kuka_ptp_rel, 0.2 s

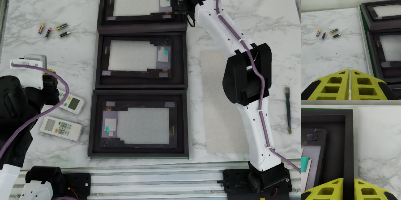R joints 23 144 132 -42 14 16, 597 -112 82, 62 -2 -79, -1 -100 2, 11. L joints -3 44 39 -26 0 2, 286 277 220, 86 -9 -50, -12 -99 -3, 0. Camera -1 -2 856, 30 2 -95, -2 -100 -3

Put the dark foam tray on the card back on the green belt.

R: PTP_REL {A1 -0.02, A2 0.27, A3 0.68, A4 1.27, A5 0.22, A6 0.00}
R: GRIP(0.0)
